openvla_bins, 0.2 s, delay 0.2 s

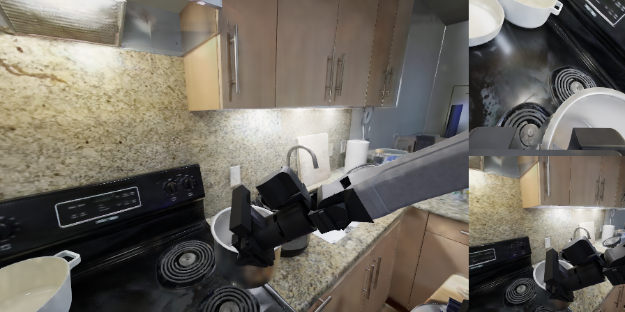R 16 235 428, -75 53 40, 6 -55 84, 14. Camera 515, -3 -97 -24

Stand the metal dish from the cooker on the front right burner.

127 138 124 127 127 126 0
